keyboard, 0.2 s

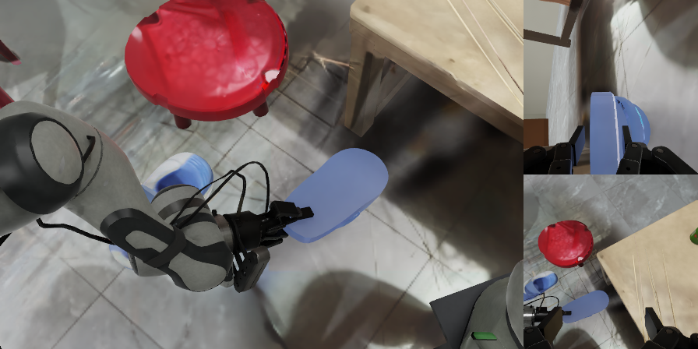R 229 443 439, -17 88 44, 95 2 32, 88. L -7 1117 342, 83 47 29, -38 87 -32, 44. Camera 1255, -7 93 37, 100 8 0

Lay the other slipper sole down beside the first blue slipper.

L> a1 r8 x40
